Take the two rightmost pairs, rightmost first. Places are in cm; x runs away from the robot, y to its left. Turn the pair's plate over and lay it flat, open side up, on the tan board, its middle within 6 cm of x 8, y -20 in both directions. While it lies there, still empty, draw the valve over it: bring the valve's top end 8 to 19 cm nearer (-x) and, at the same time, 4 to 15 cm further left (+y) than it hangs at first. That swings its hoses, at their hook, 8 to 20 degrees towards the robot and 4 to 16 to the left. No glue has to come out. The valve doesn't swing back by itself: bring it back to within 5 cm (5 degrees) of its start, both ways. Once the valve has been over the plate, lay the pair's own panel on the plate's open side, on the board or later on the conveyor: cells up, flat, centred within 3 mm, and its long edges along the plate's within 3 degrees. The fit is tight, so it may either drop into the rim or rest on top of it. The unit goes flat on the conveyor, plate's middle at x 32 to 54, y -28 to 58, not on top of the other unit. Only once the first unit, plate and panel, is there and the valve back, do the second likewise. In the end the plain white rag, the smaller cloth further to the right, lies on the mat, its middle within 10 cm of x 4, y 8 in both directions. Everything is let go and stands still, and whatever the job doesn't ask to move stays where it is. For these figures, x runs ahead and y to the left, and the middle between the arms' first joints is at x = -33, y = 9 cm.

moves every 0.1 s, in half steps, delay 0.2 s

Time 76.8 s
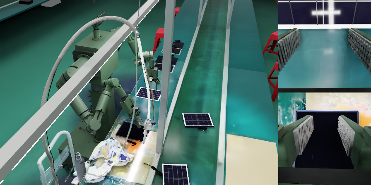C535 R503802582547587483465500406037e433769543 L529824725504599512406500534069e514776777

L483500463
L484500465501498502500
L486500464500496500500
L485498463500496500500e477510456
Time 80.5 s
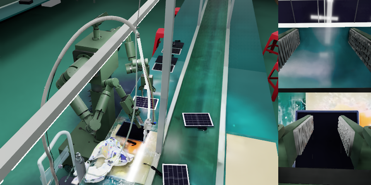C535 R503802582547587483465500406037e433769543 L518824696503599512403500525071e499780743

L499500498
L498502494
L497502488
L496500485500498500500
L493498483e481500478
L493498483500496500500e477500477
L493500481
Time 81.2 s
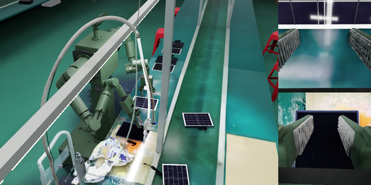C535 R503802582547587483465500406037e433769543 L517824694503599512403500524071e498780742

L495502481498498501500
L494500477
L491500475498496501500
L489500470e480496474
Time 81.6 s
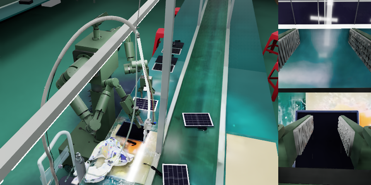C535 R503802582547587483465500406037e433769543 L516824690503599512403500523071e495779738

L488500466498496501500e478494473
L487500462496494501500
L490500463
L490500463498496501500
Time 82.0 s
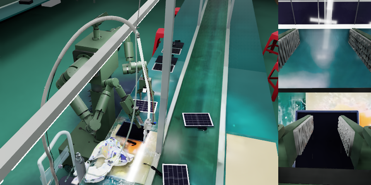C535 R503802582547587483465500406037e433769543 L514824683502599510402500520071e492778733

L490498463498496501500
L490498463498496501500
L492500463496496501500
L492500463496496501500
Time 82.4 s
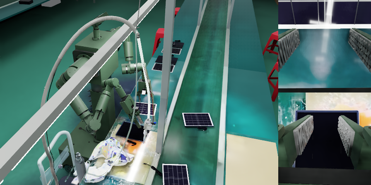C535 R503802582547587483465500406037e433769543 L512824675501600509401500517071e491775728

L492500463498494499500
L492498463
L492498463498496501500
L492500463496496501500
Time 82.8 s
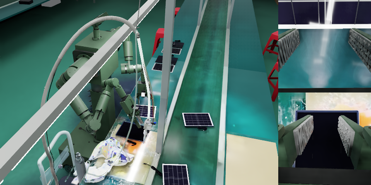C535 R503802582547587483465500406037e433769543 L510824667501600507401500513071e489772724

L492500463498496501500e510482485
L495498466498496501500e513480486
L498498469498496499500
L497500480
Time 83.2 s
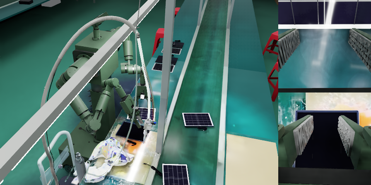C535 R503802582547587483465500406037e433769543 L508825659500600505401500510071e490769720

L497500488
L498500494
Le511496501
Le511498503
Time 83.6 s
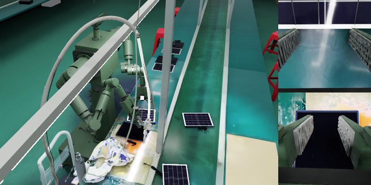C535 R503802582547587483465500406037e433769543 L508825656501600504400501509071e490767718

hold
hold
hold
L501494502
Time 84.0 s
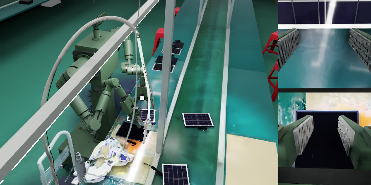C535 R503802582547587483465500406037e433769543 L507824656501600504400501509071e491767719

L501490502
L501476504498500501514
L500462508496500501514
L504448513487504504512
L505438519479506508505e528516534
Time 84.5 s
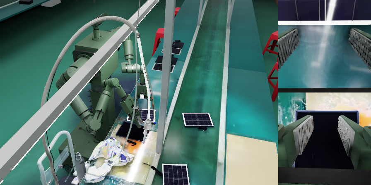C535 R503802582547587483465500406037e433769543 L508820657501600503400500509077e492767719

L509438526468510511500e532532555
L515440531458514512500
L512444534454514513500
L510444537454516513500
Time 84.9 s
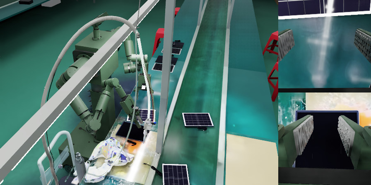C535 R503802582547587483465500406037e433769543 L509807661494598483401496516084e496771727

L512444536454516513500
L512444536452514515500
L512442536452514515500
L512442536452514513500
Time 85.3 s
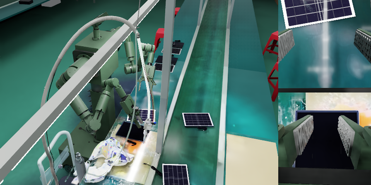C535 R503802582547587483465500406037e433769543 L511795668480585452405494530084e496779740

L512444534456514512500
L511446532458514514500
L511458524468510511500
L509470518477506506500
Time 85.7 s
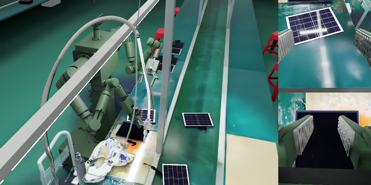C535 R503802582547587483465500406037e433769543 L513782676465561429410497543084e494783747

L505486509488504503500e504504515
hold
hold
hold
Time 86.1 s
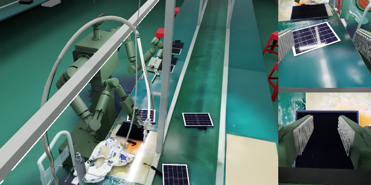C535 R503802582547587483465500406037e433769543 L515777679459549423412500547084e495783750

hold
R510506497503498503500
R521512492504498505500
R545524481503500512500
R563534474505500517500
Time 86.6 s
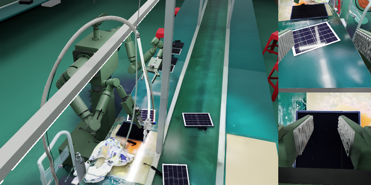C535 R505803581546588485466501406037e433768543 L515777679459549423412499547084e495783750

R565536473506500515500
R562538476506498515500
R537542483503500512500
R516544491
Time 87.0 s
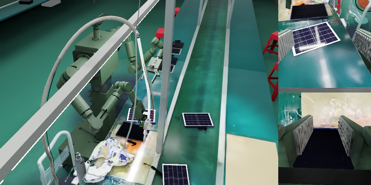C535 R516810577537592488467501406037e437765542 L515777679459549423412499547084e495783750

R488536503
R468524511
R453512517
R443504520
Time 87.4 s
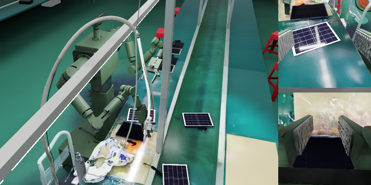C535 R519819576533594489467501406037e437765543 L515777679459549423412499547084e495783750

R444502522
R444502522
R442502522
R441502521501502502500
